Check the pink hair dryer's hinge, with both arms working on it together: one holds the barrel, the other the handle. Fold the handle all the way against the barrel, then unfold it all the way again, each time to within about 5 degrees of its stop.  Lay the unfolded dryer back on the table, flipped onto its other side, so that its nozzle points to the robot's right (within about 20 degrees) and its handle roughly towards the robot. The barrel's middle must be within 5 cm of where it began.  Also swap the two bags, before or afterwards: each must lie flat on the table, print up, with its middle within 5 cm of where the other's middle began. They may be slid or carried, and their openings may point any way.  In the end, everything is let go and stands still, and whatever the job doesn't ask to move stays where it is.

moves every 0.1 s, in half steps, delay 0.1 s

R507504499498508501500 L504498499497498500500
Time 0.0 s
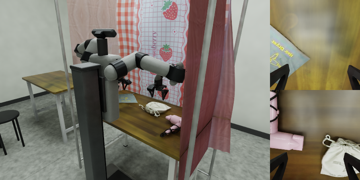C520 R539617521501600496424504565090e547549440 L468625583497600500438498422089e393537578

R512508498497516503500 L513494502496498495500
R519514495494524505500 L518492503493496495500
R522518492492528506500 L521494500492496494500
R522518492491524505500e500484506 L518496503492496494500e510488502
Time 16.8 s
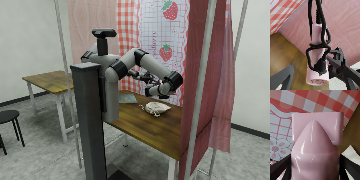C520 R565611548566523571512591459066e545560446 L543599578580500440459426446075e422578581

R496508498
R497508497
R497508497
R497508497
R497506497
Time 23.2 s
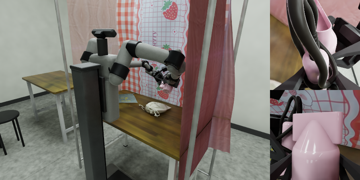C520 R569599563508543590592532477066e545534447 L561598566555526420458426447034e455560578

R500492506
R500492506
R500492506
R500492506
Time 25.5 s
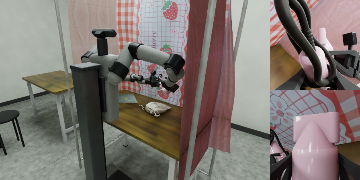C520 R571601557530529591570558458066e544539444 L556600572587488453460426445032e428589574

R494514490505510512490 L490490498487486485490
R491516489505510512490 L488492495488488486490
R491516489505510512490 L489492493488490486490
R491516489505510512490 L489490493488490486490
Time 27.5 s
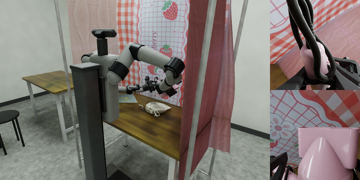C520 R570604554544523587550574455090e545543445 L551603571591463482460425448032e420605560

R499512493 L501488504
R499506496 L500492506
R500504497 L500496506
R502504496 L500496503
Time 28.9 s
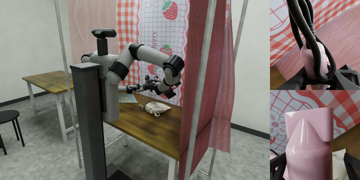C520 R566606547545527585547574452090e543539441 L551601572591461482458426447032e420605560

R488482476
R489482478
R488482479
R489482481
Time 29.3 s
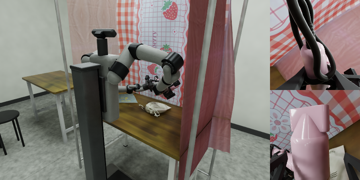C520 R564604541545527585547574452090e540536438 L551601572591461482458426447032e420605560

R490484479500492494500 L500502500517492499490
R493484477495486491500 L500502500535484494490
R495488481495488494500 L500506497531486497490
R502492493492482491500 L502510493549480493490
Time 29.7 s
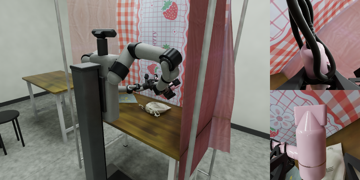C520 R562603536542528587552571452090e537531434 L551599573590461483460436434032e421605560

R506498500488472489500 L500512497576466488490
R519498497486472486500 L502516499586462487490
R521494498486472486500 L502516499586462487490
R513496500486472486500 L502512499585462486490
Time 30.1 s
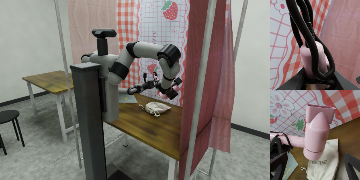C520 R563604535528535589564563456090e535527432 L551599572590461482474486404031e423606559

R517496499486472486500 L503506503586460485490
R516496500487470488500 L501502507585460483490
R517496499486472486500 L501502504585460483490
R514498498484472487500 L501502504569468486490
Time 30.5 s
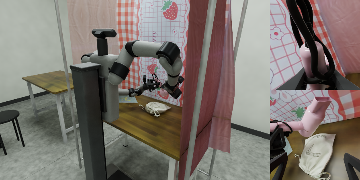C520 R566605534513544589576552463090e534524432 L551600572591463482503549413031e427607557

R511498501485470489500 L500504503551476489490
R513496502487470488500 L499512490533490496490
R510500502485470489500 L497516481518502500490e504508489
R510498502488476489500 L497516474515510503490e504506492
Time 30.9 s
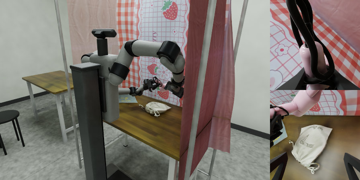C520 R568607532500555584587542473090e535523433 L551601571591464480516575436031e430608556

R510496505492480491500 L498518473518510506490
R504498505492482494500 L498520473518510506490
R504496505493486495500 L498516479517508504490
R504494505493484495500 L498520479517508504490
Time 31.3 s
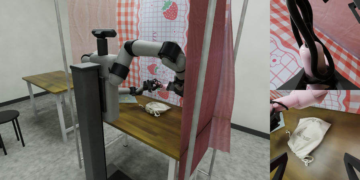C520 R570608532493561579592535481090e536524434 L551602565590469469510583444031e430608556

R505496503493482495500 L498526476518510506490
R508496504492482494500 L497526474519510507490
R505498503493486495500 L496522480516508507490
R505496506495486494500 L496518480515508506490
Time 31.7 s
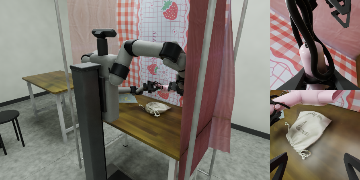C520 R571608531487566574594531488090e537524436 L551605560588476460503589455031e431606558

R507498502492484494500 L495516475518510506490
R507496502492482494500 L497518474521512506490
R507494505495484494500 L496516480517508504490
R505496503493486495500 L497516481517508504490
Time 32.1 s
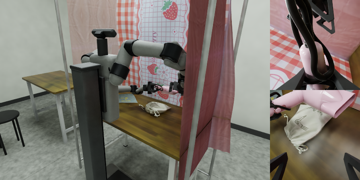C520 R572609531483571568596527496090e538525437 L551608555586484451497594466031e431605560

R505498503492484494500 L496522477518510506490
R508496504492482494500 L495520475519510505490
R505494503493486495500 L496516483515506506490
R505496503493486495500 L496518480515508506490
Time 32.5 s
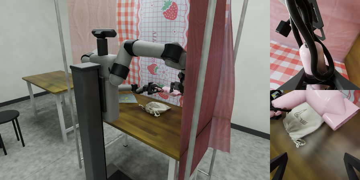C520 R573610530479576561597523505090e540526439 L550610550582493444493597477031e432603561

R505498503492484494500 L498516479517510504490
R510498502492482494500 L496518477519510505490
R505496503493486495500 L499514483515508503490
R507496502493488495500e503494516 L499514480514508504490
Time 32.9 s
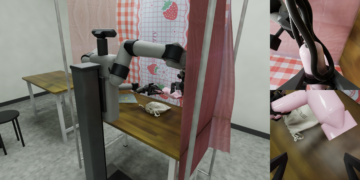C520 R575611530476581554597520513090e541526441 L550613545578503438488599490031e433602563

R504496502493486495500 L499514480514508504490
R505494503493484495500 L500512482515506503490
R504494507495486497500 L500508482514508501490
R504496505495490497500 L500506484511506501490
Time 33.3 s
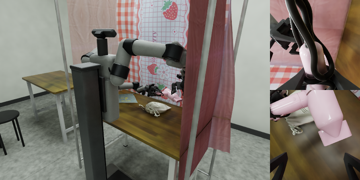C520 R576611529474584548596518520090e541526443 L549616541574512434485599501031e434601564

R504496502496490495500 L501506489510504502490
R504494502497490497500 L501508489510504502490
R505494503497492497500 L499508490510504502490
R505494506497492497500 L501508492507504502490
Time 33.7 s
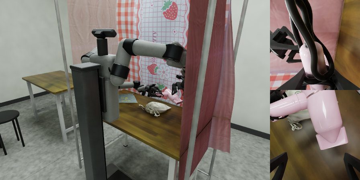C520 R576612528474586543595516525090e542526445 L549617538571518432483598509031e435599565

R504492507497492497500 L501506492506504500490
R504494505497492497500 L501506492506502500490
R503494503497494500500 L502508493507502502490
R503494503497494500500 L502508493506502500490
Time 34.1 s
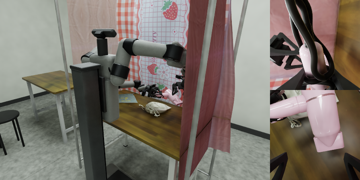C520 R577612528473588540594515529090e542526446 L549618536568522430483597514031e435599565

R505494503497494497500 L502504496506502500490
R504494505 L502504496
R503494503499496498500 L500504494504502502490
R504494502499494498500 L501504492506502500490
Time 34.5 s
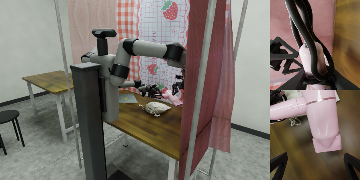C520 R577612528473589537594515532090e543526447 L549619535567526430482597518031e436598565

R504494502497494497500 L501504492506502500490
R504494505497494497500 L502504493506502500490
R501496504497492500500 L503504495506502500490
R501498502497494500500 L502504493504502499490
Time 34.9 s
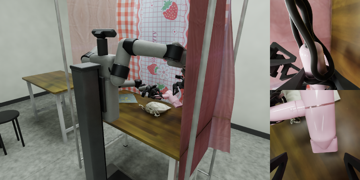C520 R578612528473590535593514534090e543526447 L548620533565529430481596522031e436598566

R504496502 L502502496
R501496502
R501496502
R501496502
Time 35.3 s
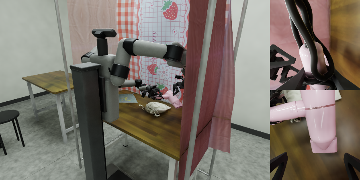C520 R578612528473590534592514535090e543527448 L548620532564531430481595524031e437597566

R501496502
hold
hold
hold
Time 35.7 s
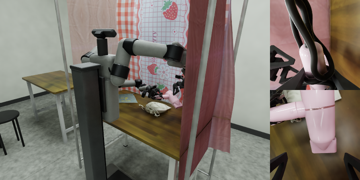C520 R578612528473590533592514536090e543527448 L548620532564531429481595524031e437597566

hold
hold
R499510508501496502500
R499520514504492505500
R494522515502492506500
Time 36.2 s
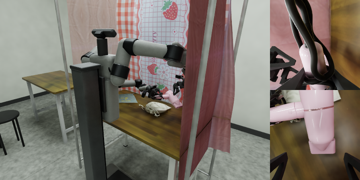C520 R579612529472590534592514538090e544527449 L548620532564530429482595524031e437597566

R492528512501492507500
R494524518504490507500
R494526518504490507500
R493530516504492507500
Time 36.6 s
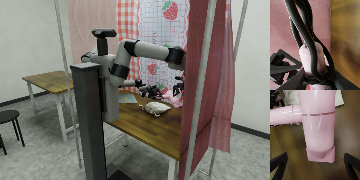C520 R578616532467588534588517543090e546531452 L548620532564530429482595524031e437597566

R494530518504490507500
R495520510502494506500
R492520509503496503500
R491520511503496503500
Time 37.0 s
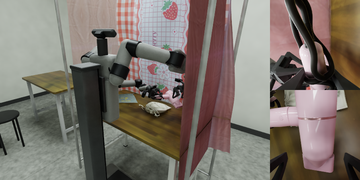C520 R578621535462586534586519548090e548536455 L548620532564530429482595524031e437597566

R490524513503496503500
R491522511501496504500
R492520509501496504500
R494518508
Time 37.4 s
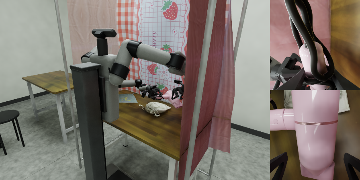C520 R577624537459585534584521550090e548538457 L548620532564530429482595524031e437597566

R494518508503496503500
R494512505
R494512502
R493512504
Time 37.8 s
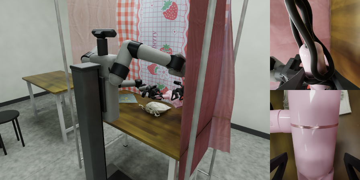C520 R576627539457584534583521552090e549541459 L548620532564530429482595524031e437597566

R491514505
R493512504
R497512503
R496514501
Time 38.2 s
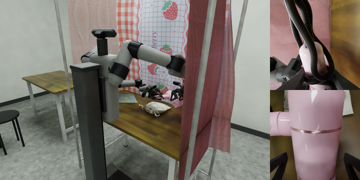C520 R575628539457584534582522552090e549541459 L548620532564530429482595524031e437597566

R494514502
R494514502
R494514502
R494514502
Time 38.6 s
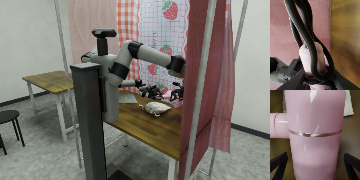C520 R574629540457584534582521552090e549542460 L548620532564530429482595524031e437597566

R497512500
R497514500
R497514500
R496514501
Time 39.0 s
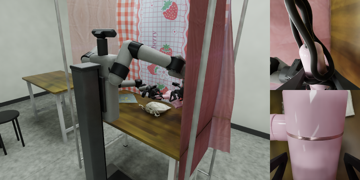C520 R574630541457584534582521553090e549543460 L548620532564530429482595524031e437597566

R496512501
R497510500499502498460
R497510497499502498460
R497508497500500500460
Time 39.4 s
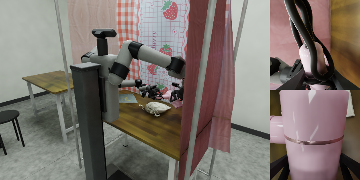C520 R573631542457584534582521553070e549543461 L549620532564530430482595524031e437597566

R499508496500500500460
R499508496499500498460
R499508496499500498460
R499508496
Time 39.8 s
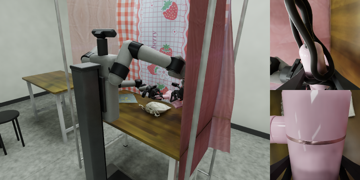C520 R573631541457584534582521553066e549543461 L549620532564530430481595524031e437597566

R500506497
R500506497
R500504497
R500504497
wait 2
L501496502
L501496502500500500537
L500496500500500500537
L501498502500500500532
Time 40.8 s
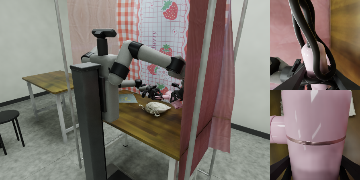C520 R573632541458584534583521552066e549544461 L549620532564530429482595523045e437597566

R498492504 L500508503501500502512
R501488507 L498514504
R502490506 L498510501
R501492504 L497512500
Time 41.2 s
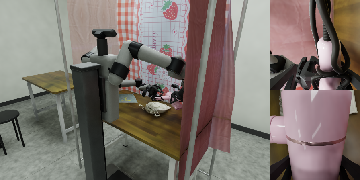C520 R573634540458585533583521552066e549544461 L549618532564528429483596523067e437597566

R500492503 L497512500
R501494504 L489506509
R500496503 L483500517
L477496525
L477492525
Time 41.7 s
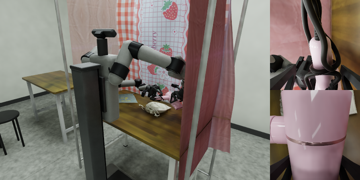C520 R573633541458584533582521552066e549544461 L547619534564529429482596523067e436597567

L485492513
R502500499 L485496513
R502500496 L480492517
R499500496499498498490 L478490524
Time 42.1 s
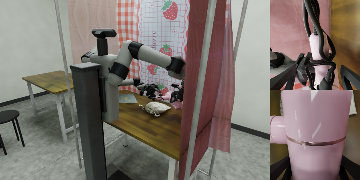C520 R573633541458584533583521553066e549544460 L545618537564529429482596523067e433596568

R499502493 L477488525
R499504490499498496490 L477488522
R498506488 L477488522
R499506490499496496490 L477490522
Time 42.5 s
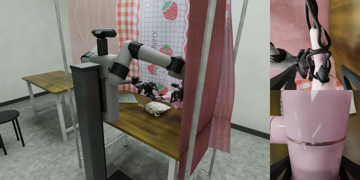C520 R573632540458585533582520553066e549543460 L541616541564530429482595523067e430594571

R501508492 L477490522
R498506494 L485492513
R500508487498496494490 L485494513498498501500
R500508479498494491490 L481494518497498503500
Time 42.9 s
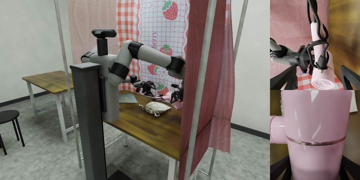C520 R573633539459585532582519554066e549543459 L538615545564530429481595523067e427592572

R501510476497492490490 L478500527498496504500
R502510475497492490490 L479500528498496504500
R502510477497492490490 L478500524497496505500
R502508477497494490490 L479498525497496505500
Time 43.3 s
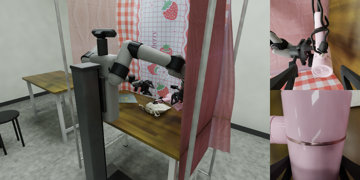C520 R574634535462588528580516558066e549541458 L534614549566529430479596520067e424591574

R501506483499496493490 L484500519
R502508480498494491490 L487506519497494505500
R501512473497492490490 L486508520494492508500
R501512470497490487490 L482514525493490511500e478482511
